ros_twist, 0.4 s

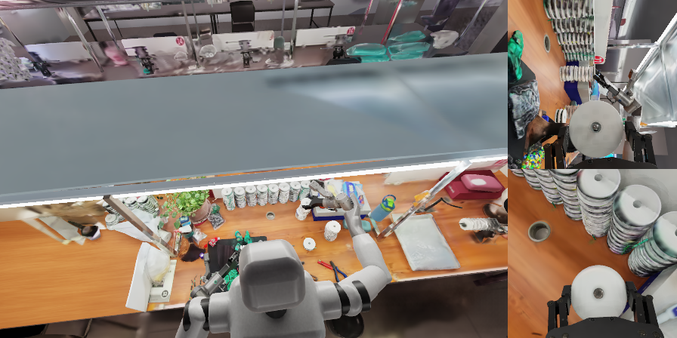R 531 -295 159, 48 48 -73, 71 -71 0, 66. L 273 116 161, 69 -72 -6, 9 0 100, 71. Camera -80 50 1267, 63 -4 -77, -9 -100 -3

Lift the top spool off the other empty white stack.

right_twist: {linear: {x: -0.001, y: 0.001, z: 0.029}, angular: {x: 0.00, y: 0.00, z: 0.00}}
right_gripper: {position: 0.055}
left_twist: {linear: {x: -0.023, y: 0.028, z: 0.001}, angular: {x: 0.00, y: 0.00, z: 0.00}}
left_gripper: {position: 0.072}
